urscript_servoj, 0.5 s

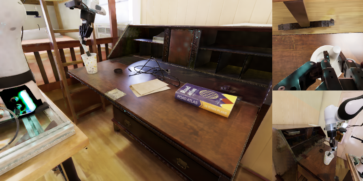R joints 27 -10 -12 -138 5 109 19, 352 119 166, -37 3 -93, 10 99 -1, 16. Camera -31 -639 268, 65 60 -46, 68 -74 -1
servoj([0.4638, -0.1760, -0.2126, -2.4162, 0.0909, 1.9082, 0.3312])
rq_move(205)

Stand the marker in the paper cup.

servoj([0.4645, -0.1149, -0.2104, -2.4773, 0.0983, 2.0650, 0.3051])
rq_move(255)
